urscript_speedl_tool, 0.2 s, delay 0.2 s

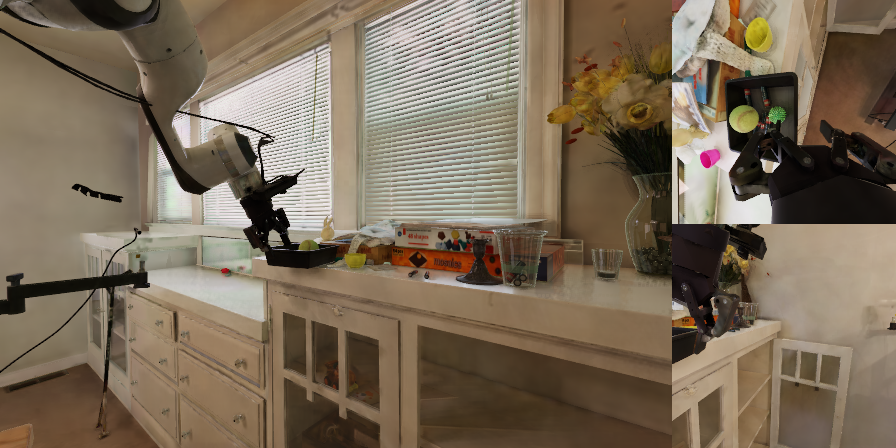R -155 102 889, 38 90 19, -46 37 -81, 72. Camera 152, 0 4 100, 100 1 0

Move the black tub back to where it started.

speedl(in_tool([0.002, 0.001, -0.001, 0.01, 0.02, 0.04]), a=5)
rq_move(49)
